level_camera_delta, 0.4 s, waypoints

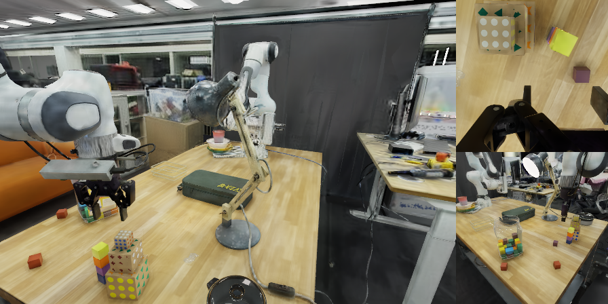R -292 334 496, 2 100 0, -100 2 6, 65. Camera 490, 1 30 95, 100 -2 0

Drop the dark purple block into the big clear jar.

R441602529500498502499
